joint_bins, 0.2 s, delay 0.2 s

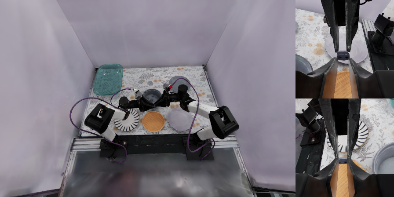R joints 27 82 37 36 -64 9, 225 -11 196, -4 100 -8, 96 1 -29, 15. L joints -28 91 24 79 59 -23, 219 14 178, 4 -99 9, -98 -2 22, 20. Camera -179 38 941, 51 1 -86, -2 -100 -2

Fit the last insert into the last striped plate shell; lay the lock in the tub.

128 128 128 128 128 128 0 128 128 128 128 128 128 0
